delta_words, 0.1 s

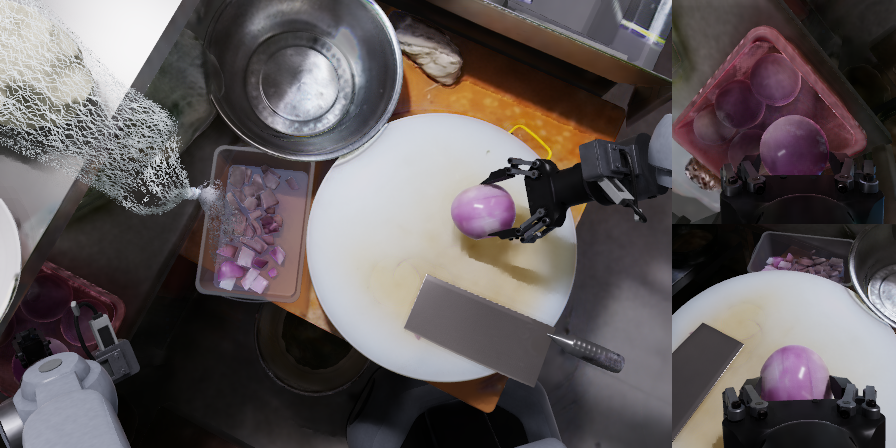R 219 864 162, -60 80 -7, -11 0 99, 73. L -423 877 -62, -51 85 6, 34 27 -90, 73. Camera 1012, 0 99 16, 100 0 0

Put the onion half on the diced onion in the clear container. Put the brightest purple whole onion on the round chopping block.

R left 2 up 1 tipaway 0 close 40 L up 1 away 1 close 40
